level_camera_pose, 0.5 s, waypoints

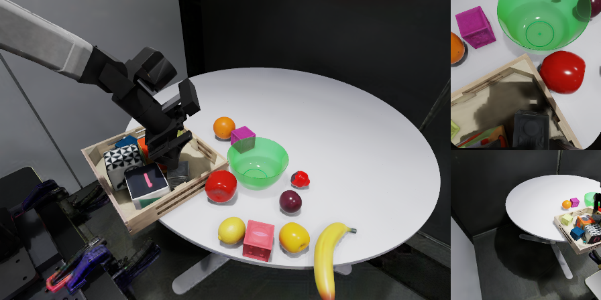R -130 387 425, 49 86 16, 21 6 -97, 62. Camera 484, 0 65 76, 100 0 0
R468597356549586516521506403062

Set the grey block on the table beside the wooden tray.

R472607355542591508517500401062
